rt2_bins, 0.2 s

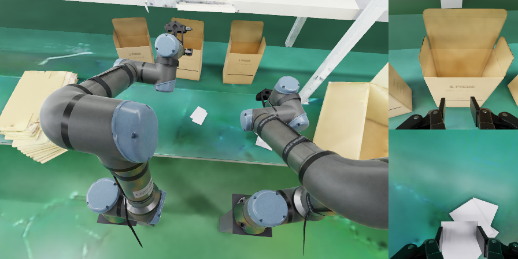R 390 -332 74, 0 -1 -100, 25 -97 1, 52. L 659 87 256, 70 -4 -71, -6 -100 0, 40. Camera -120 -22 955, 47 1 -88, 7 -100 2

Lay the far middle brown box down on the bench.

0 128 128 128 128 128 128 134 143 143 128 128 127 128 137
